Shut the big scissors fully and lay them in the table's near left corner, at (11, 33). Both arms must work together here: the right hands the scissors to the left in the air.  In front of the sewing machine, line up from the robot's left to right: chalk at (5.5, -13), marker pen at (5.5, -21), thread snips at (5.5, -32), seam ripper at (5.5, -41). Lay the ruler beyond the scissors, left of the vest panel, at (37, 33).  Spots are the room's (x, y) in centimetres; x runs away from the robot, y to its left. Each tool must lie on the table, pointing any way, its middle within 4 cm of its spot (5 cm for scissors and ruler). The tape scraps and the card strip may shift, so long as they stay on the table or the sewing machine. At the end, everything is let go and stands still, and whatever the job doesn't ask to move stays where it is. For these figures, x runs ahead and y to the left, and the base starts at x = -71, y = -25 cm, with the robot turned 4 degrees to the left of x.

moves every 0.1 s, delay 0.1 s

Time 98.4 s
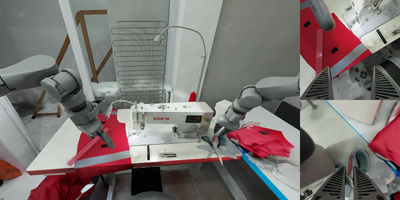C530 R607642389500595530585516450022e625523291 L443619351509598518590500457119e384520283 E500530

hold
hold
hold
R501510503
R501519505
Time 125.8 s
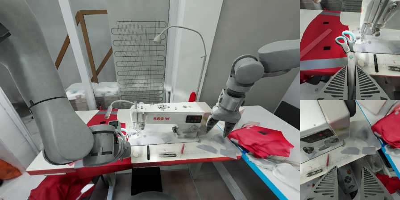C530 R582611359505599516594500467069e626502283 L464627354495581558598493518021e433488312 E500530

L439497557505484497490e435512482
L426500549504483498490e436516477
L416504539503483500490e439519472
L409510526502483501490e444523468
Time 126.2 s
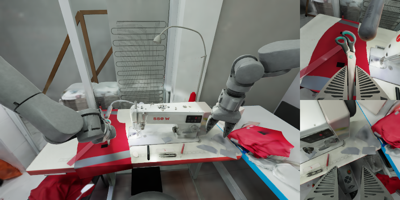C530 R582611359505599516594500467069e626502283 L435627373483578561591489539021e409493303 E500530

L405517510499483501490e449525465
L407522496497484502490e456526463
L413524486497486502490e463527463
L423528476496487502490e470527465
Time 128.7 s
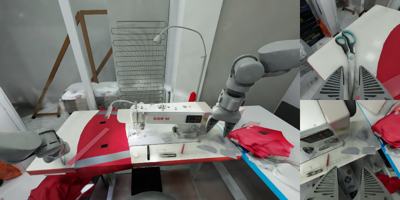C530 R582611359505599516594500467069e626502283 L375653359460581543572499569046e384515281 E500530

hold
L500476499
L500452499
L505457513
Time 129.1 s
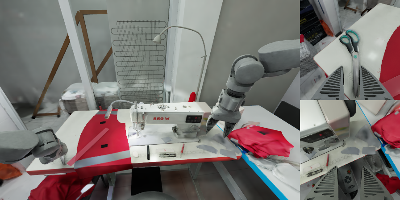C530 R582611359505599516594500467069e626502283 L373646356458582540572503570046e382515276 E500530

L506483510503500498500
L503497502
L502500500
L502500501
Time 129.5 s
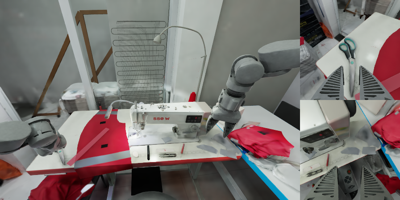C530 R582611359505599516594500467069e626502283 L374641359459581542571500570046e380516267 E500530

L502500500
hold
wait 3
L501499504500502500500e500499501
L503498512500507501500e501496503
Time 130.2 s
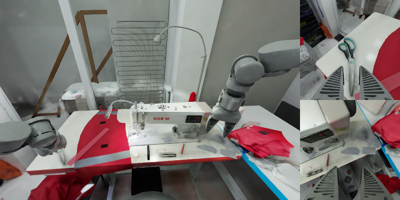C530 R582611359505599516594500467069e626502283 L375641359460581542573500569046e380516267 E500530

L505496522499514502500e502492506
L507496527498519503500e503489508
L509498525496522503500e504487510
L510501518494523502500e505485511
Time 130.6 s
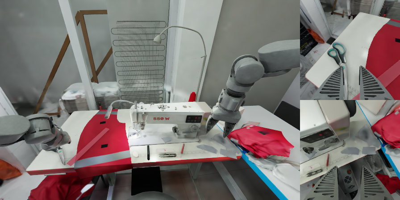C530 R582611359505599516594500467069e626502283 L379640369470582549588503548046e381512270 E500530

L508503509492523502500e506484512
L505502503490521502500e506484512
L502502495489518502500e506486511
L500504489489514501500e506488509
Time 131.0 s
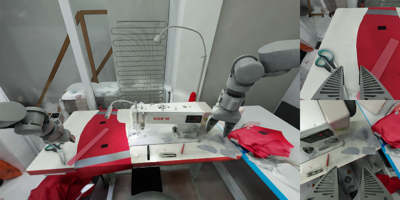C530 R582611359505599516594500467069e626502283 L383642371484588545598509517046e383507274 E500530

L498502489491510501500e505491507
L496501492495505501500e503494504
L497500496e501497502
L498499501
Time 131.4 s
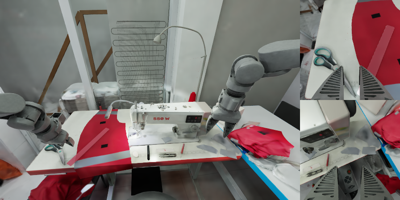C530 R582611359505599516594500467069e626502283 L383642367488591539599510508046e384504276 E500530

L499499502
hold
hold
L502499502500502499500e500500499
L507499504501507498500e498501496
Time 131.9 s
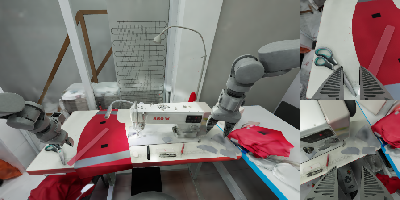C530 R582611359505599516594500467069e626502283 L384642368489591539599509506046e384504276 E500530

L513499505502512497500e496503493
L518498502502516496500e495504489
L519499496500519496500e494505487
L517499489499519496500e494506487
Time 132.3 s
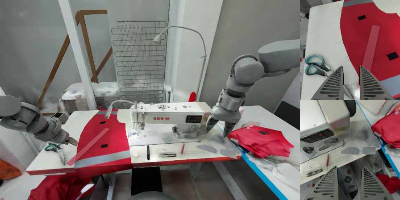C530 R582611359505599516594500467069e626502283 L391642369503591542598505483046e383505273 E500530

L514502483497518497500e495506487
L510500483496515498500e496506489
L505502482496511498500e497505492
L502502488498507499500e498503494
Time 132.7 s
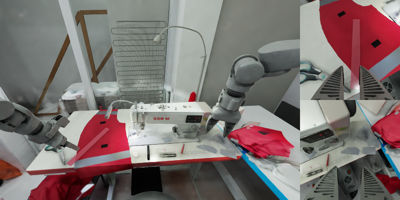C530 R582611359505599516594500467069e626502283 L395643361515593535592500460046e381507269 E500530

L500499497e499501497
hold
hold
hold
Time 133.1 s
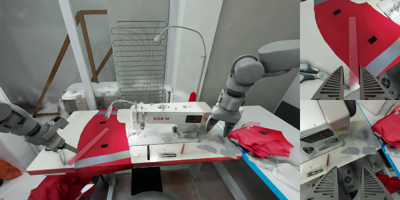C530 R582611359505599516594500467069e626502283 L395643361516593534591500458046e381508268 E500530

hold
L501510497
L502520495
L502522494
L501521493499499500500
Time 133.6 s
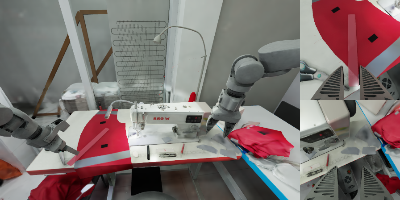C530 R582611359505599516594500467069e626502283 L396649359516593534591500458046e381509269 E500530

L501516496
L501514496e499510501
L501509497e498510498
L500512491
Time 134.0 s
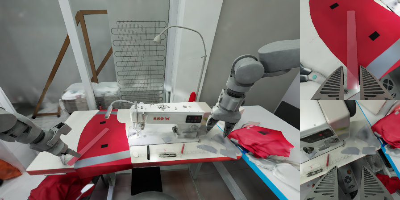C530 R582611359505599516594500467069e626502283 L396653359516592534591500459046e381512271 E500530

L501507496
L501503500
L501501500500500500480
L501501500500500500480
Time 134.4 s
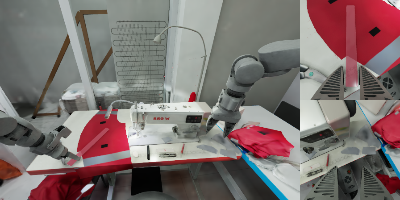C530 R582611359505599516594500467069e626502283 L396655358516593534591500459035e381513271 E500530

L500501500500500500491
L500501500500499500494
L501501500500499500494
L500501500500500500495
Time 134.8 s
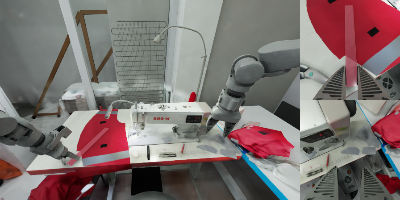C530 R582611359505599516594500467069e626502283 L396655358516593534591500459032e381513270 E500530

L500494500500500500505
L500488500
L493473514
L485461528
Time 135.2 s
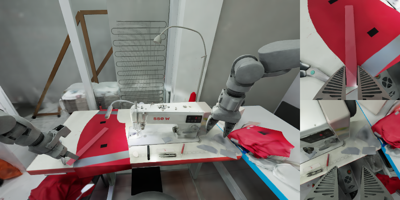C530 R582611359505599516594500467069e626502283 L396650358516593533591499459032e380512269 E500530

L487473522
L495491508e500499501
Le499504498
L499503496
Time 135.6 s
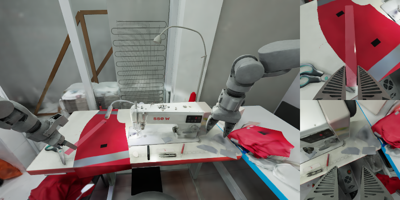C530 R582611359505599516594500467069e626502283 L392643364516593534591500459032e381509271 E500530

L500502497
hold
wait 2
L492500513500493500500
L485501526500486500500
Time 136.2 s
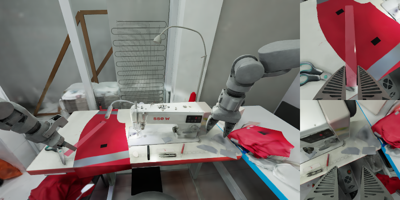C530 R582611359505599516594500467069e626502283 L392642366515592535593499463032e382509273 E500530

L480505528499484500500
L479507526499484501500
L479507528499484501500
L480506528499484500500e520501535
